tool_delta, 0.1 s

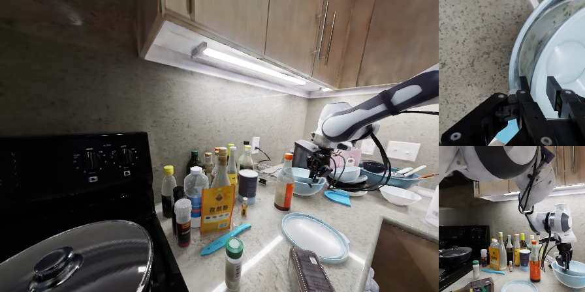R 460 278 615, -2 99 13, -6 -13 99, 26. Camera 393, 1 21 98, 100 -3 0

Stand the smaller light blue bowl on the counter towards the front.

R500498500500501500474
